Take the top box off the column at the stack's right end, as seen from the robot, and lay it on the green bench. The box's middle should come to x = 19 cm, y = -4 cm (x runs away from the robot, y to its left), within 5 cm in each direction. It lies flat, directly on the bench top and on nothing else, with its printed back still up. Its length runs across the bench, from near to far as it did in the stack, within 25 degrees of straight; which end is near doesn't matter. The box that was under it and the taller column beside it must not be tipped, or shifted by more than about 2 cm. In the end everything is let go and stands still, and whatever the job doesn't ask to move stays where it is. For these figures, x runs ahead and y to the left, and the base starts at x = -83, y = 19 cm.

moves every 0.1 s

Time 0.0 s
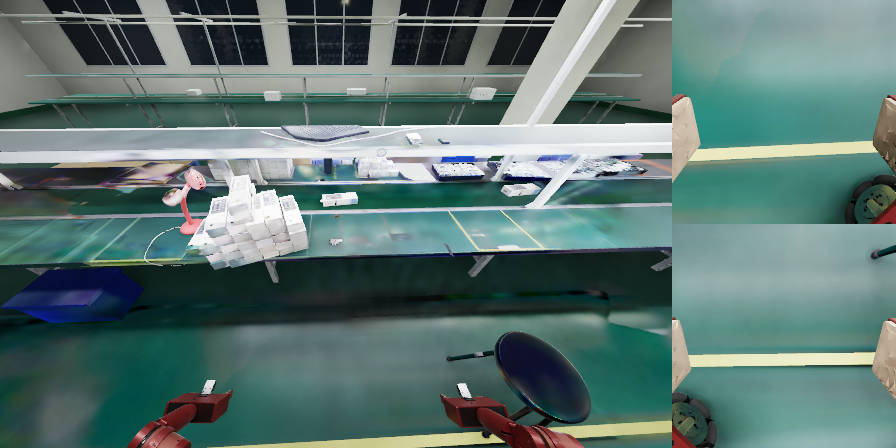C543 R601722268500595533600499502074e605630177 L397720270500594535600501499074e391629177 E500542

B504502507
R501499502 L500501498 B508505512
R501499502 L501501499 B511507516
L501501499 B514509519
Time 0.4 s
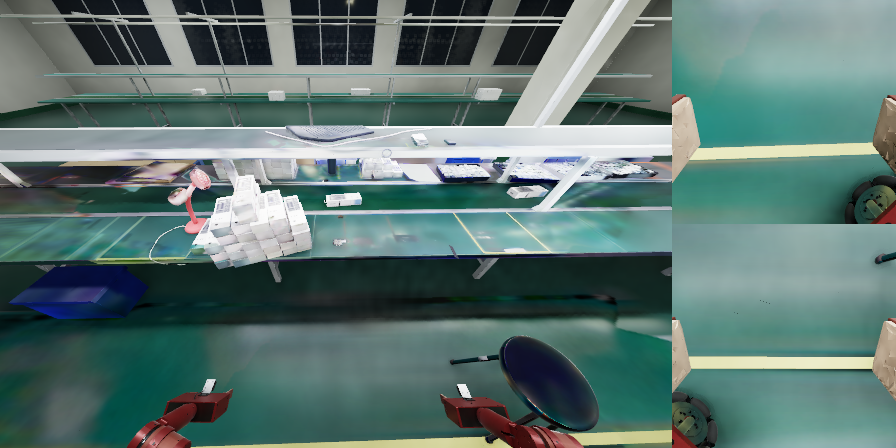C543 R601722268500595533600500502074e605630176 L397720271500594535600501499074e391629177 E500542

B514510520
B515510521
B515510521
B515510521
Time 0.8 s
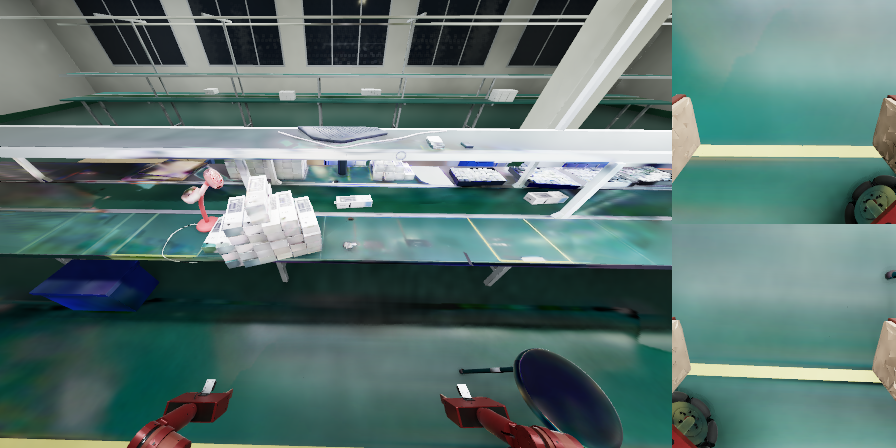C543 R601722268500595533600500502074e605630176 L397720271500594535600501499074e391629177 E500542

B515510521
B515510521
B515511521
B515511520
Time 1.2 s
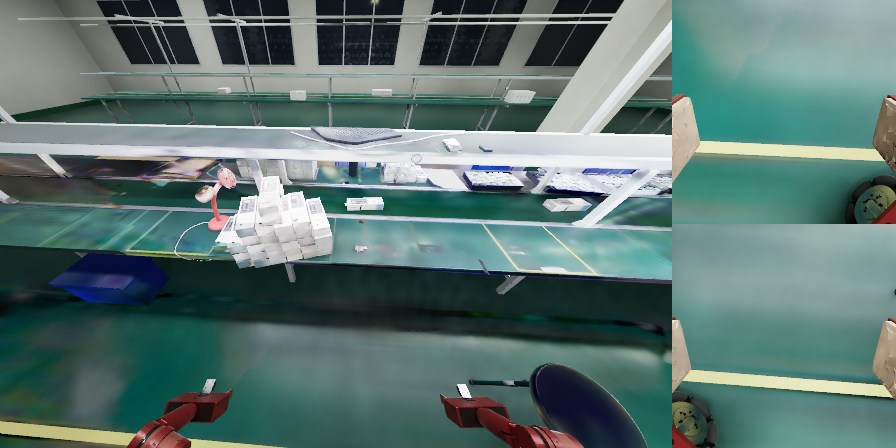C543 R601722268500595533600500502074e606630176 L397720271500594535600501499074e391629177 E500542

B515511520
B515510520
B515510521
B515510521
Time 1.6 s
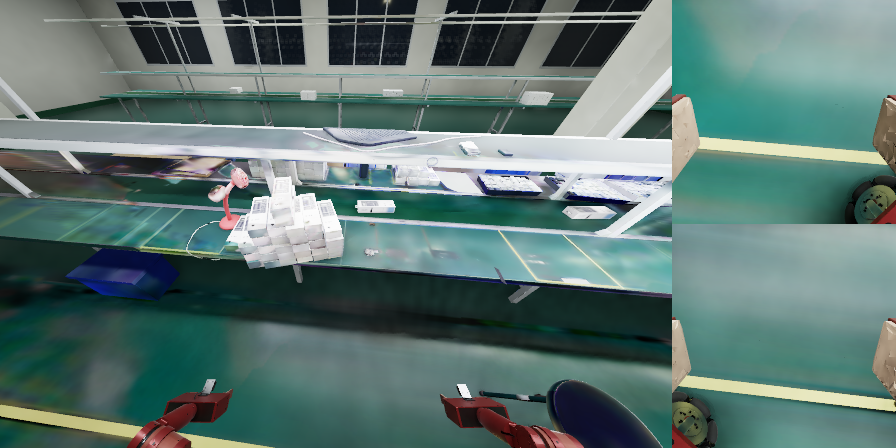C543 R601722268500595533600500502074e605630176 L397720271500594535600501499074e391629177 E500542

B515510521
B515510521
B515510521
B515510521
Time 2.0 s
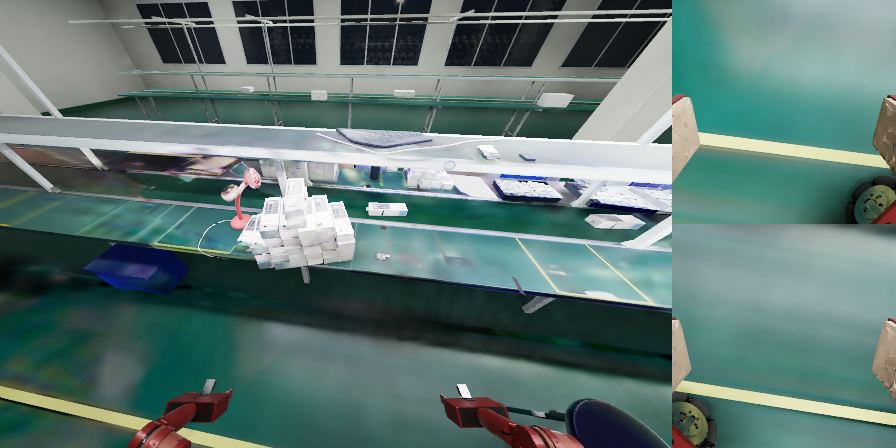C543 R601722268500595533600500502074e605630176 L397720271500594535600501499074e391629177 E500542

B515510521
B515510520
B515510520
B515510520
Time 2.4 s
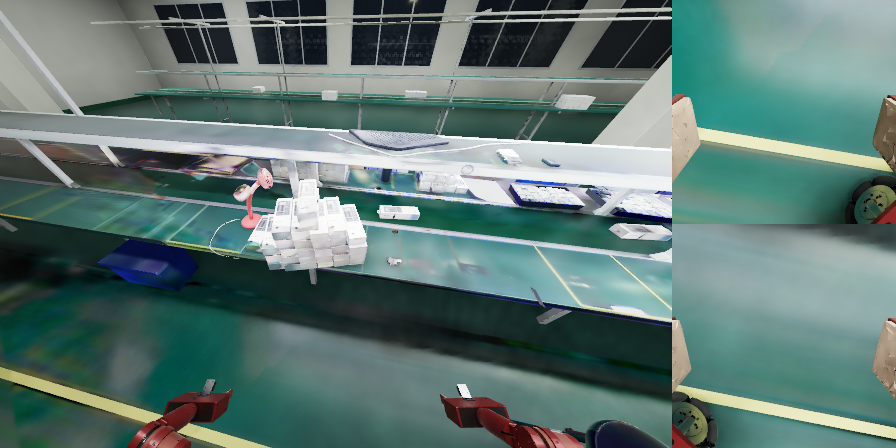C543 R601722268500595533600500502074e605630176 L397720271500594535600501499074e391629177 E500542

B515510521
B515510521
B515510521
B515510521
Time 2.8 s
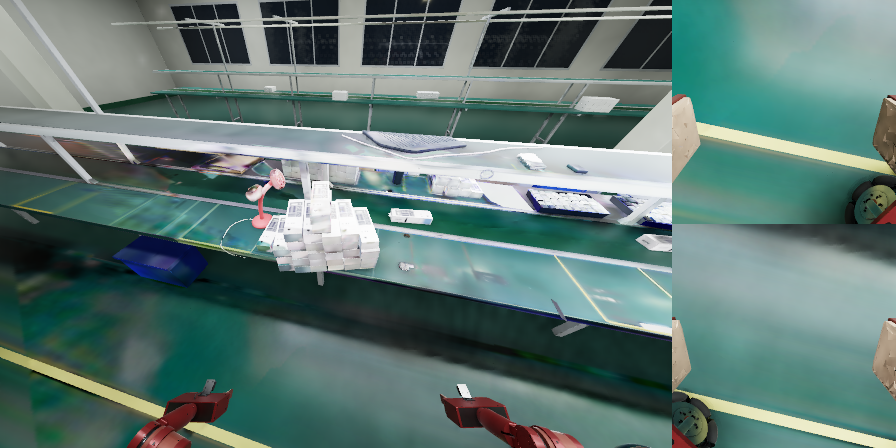C543 R601722268500595533600500502074e605630176 L397720271500594535600501499074e391629177 E500542

B515510521
B515510520
B515510520
B515510521
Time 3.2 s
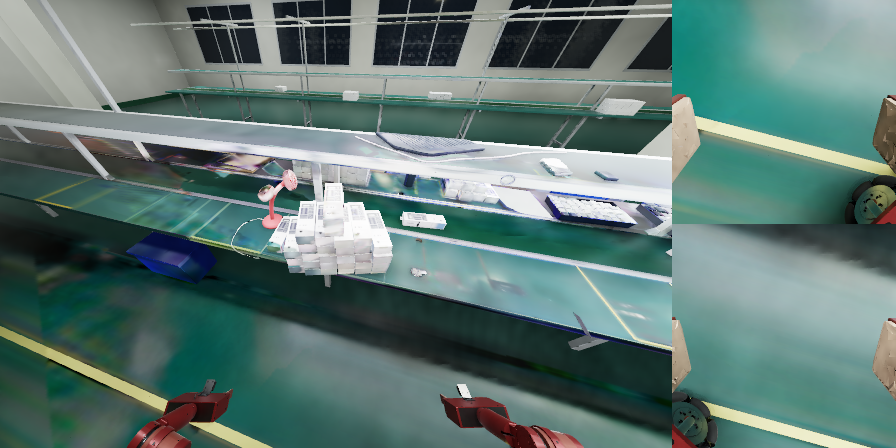C543 R601722268500595532600500502074e605630176 L397720271500594535600501499074e391629177 E500542

B515510521
B515510521
B515510521
B511507515
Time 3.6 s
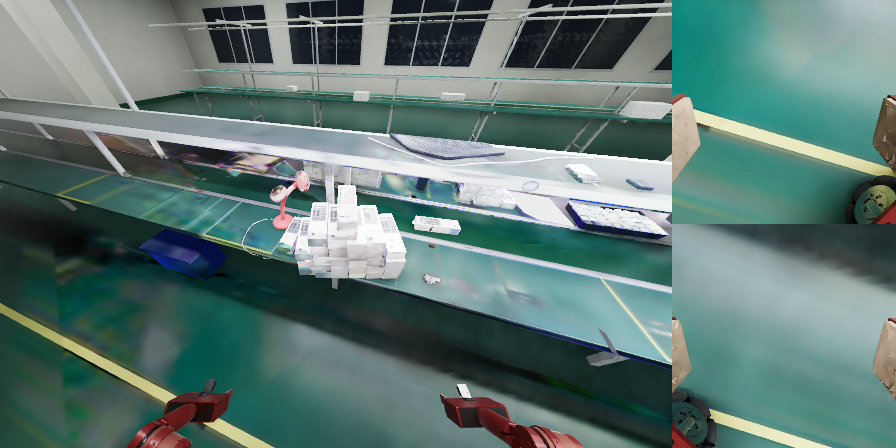C543 R601722268500595532600500502074e606630176 L397720271500594535600501499074e391629177 E500542

B507505509
hold
hold
hold
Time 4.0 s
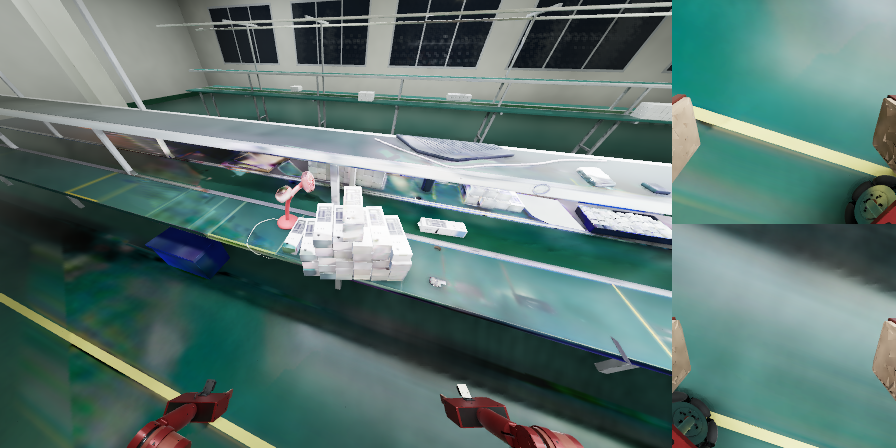C543 R601722268500595533600500502074e604630177 L397720271500594535600501499074e391629177 E500542

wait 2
R486487520505499500500e491502505
R450448571519496500500e468508517
R415391620535495501500e443509532
R444422577524498502500e461505522
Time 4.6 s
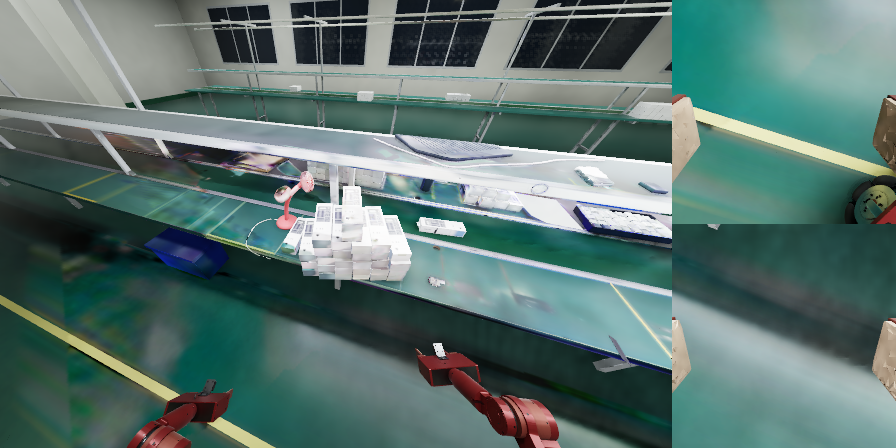C543 R579695299497580560600499507074e590632184 L397720271500594535600501499074e391629177 E500542

R447395573527500502500e456500524
R461415555521500501500e465500519
R460385553526502502500e458495523
R460343556535505503500e447490528
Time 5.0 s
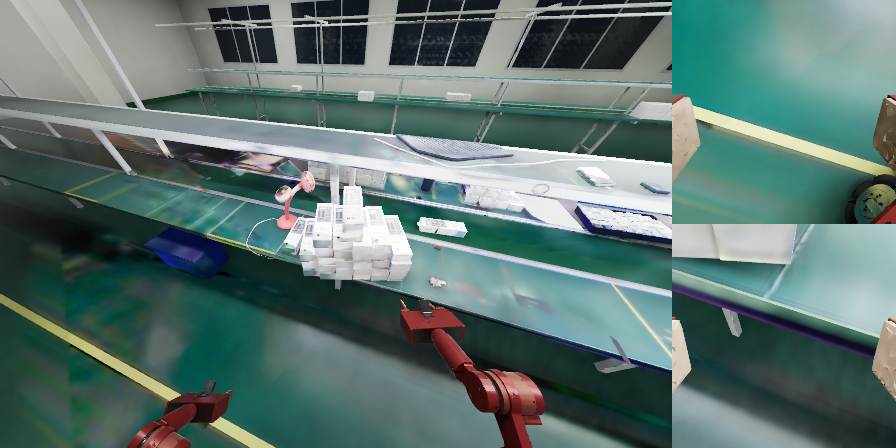C543 R561646325498549587600498504074e575631193 L397720270500594535600501499074e391629177 E500542

R477404529521503503500e469493517
R492453510509502501500e484495509
R497473505505502500500e491497505
R498492502
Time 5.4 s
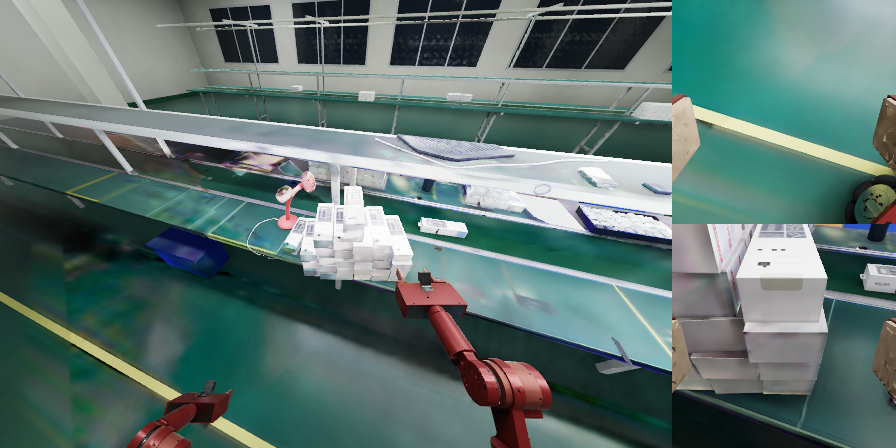C543 R556624331499535594600500501074e566629198 L397720270500594535600501499074e391629177 E500542

hold
hold
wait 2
R500505512500499501500e505502510
R500514533e511503529
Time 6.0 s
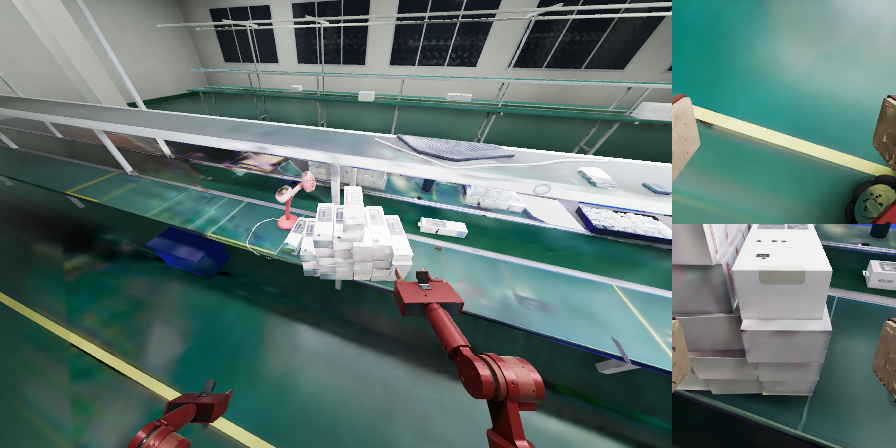C543 R556627335499536593600500501074e566629201 L397720270500594535600501499074e391629177 E500542

R501513537e511502532
R501505519e505501516
R501499504
hold
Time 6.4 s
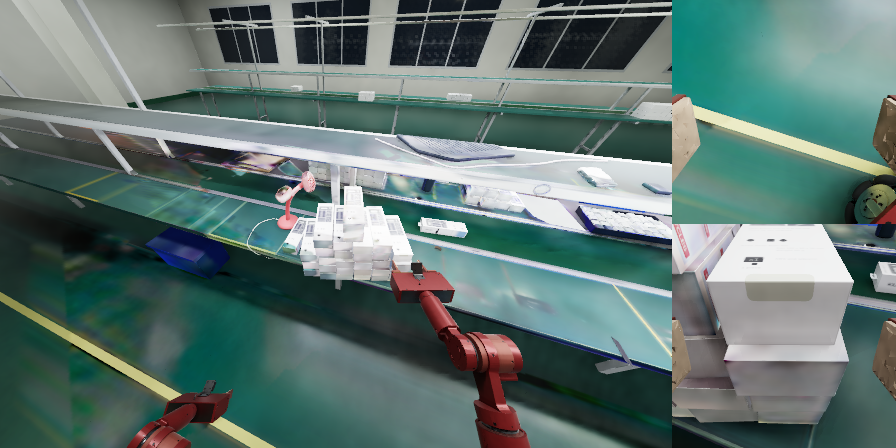C543 R556629342498535594600501501074e569630209 L397720270500594535600501499074e391629177 E500542

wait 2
R500501505501499499500
R499502510
R500502511
R500501511
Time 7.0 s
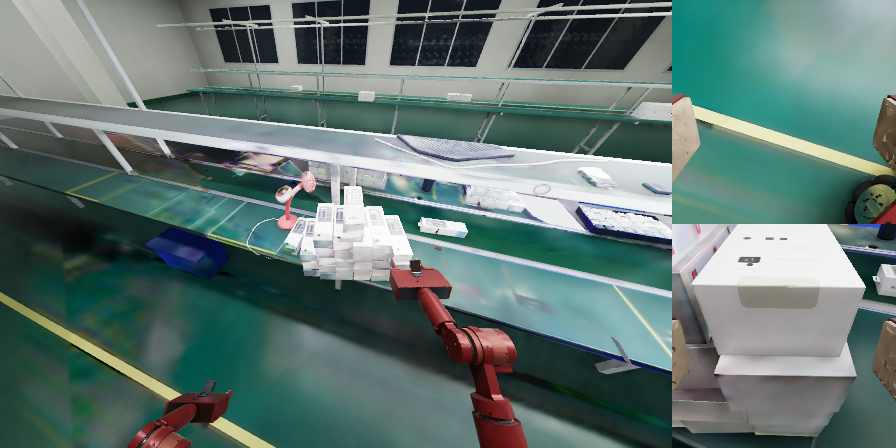C543 R556631346498535594600500502074e570630211 L397720270500594535600501499074e391629177 E500542

R500501509e509501512
R500501507e511502510
R502501505
R504500502
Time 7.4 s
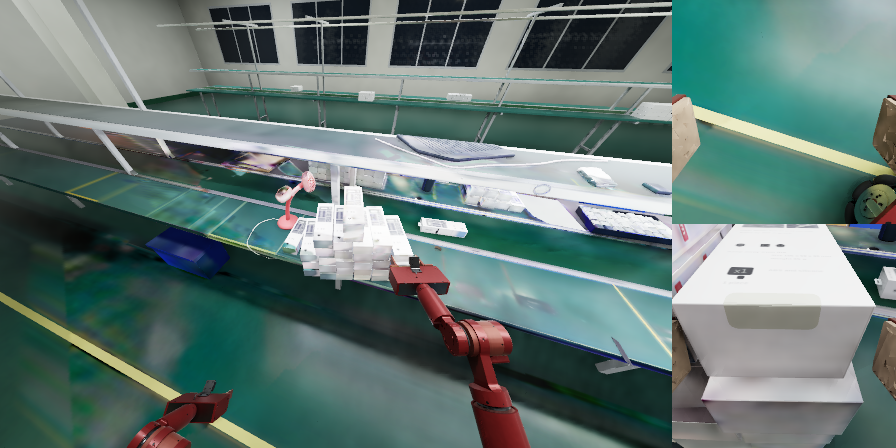C543 R557631349498534594600500502074e573630214 L397720270500594535600501499074e391629177 E500542

R505500502
R505500503
R503500506
R502500509
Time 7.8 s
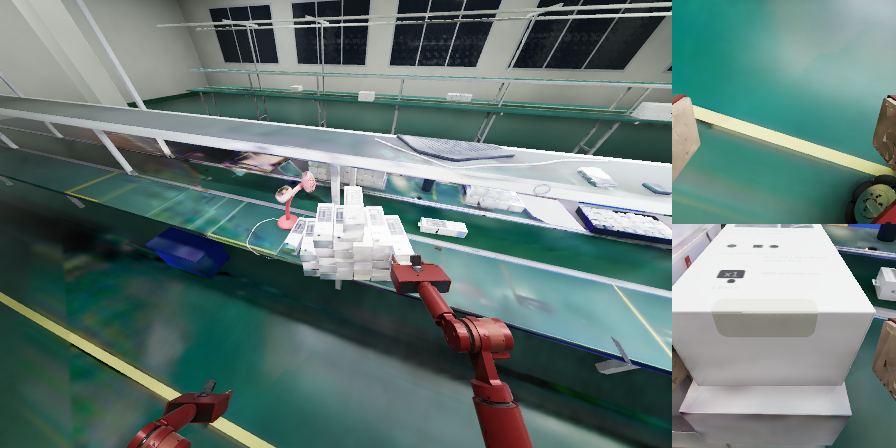C543 R558631351498535594600500502074e575630217 L397720270500594535600501499074e391629177 E500542

R501499511500499500500e511500513
R500499513500498500500e513500515
R500499514
R500500508
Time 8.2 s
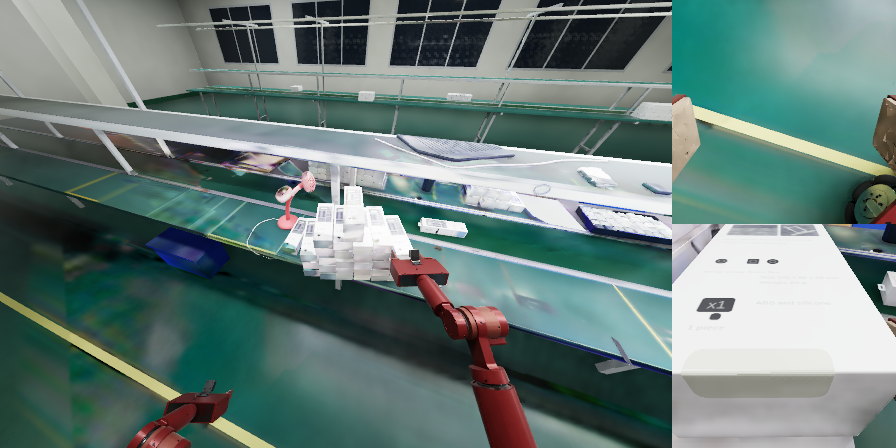C543 R559631356497535594600500504074e578630222 L397720270500594535600501499074e391629177 E500542

R500499508500498500500
R500500512
R500499514500498500500
R500499508
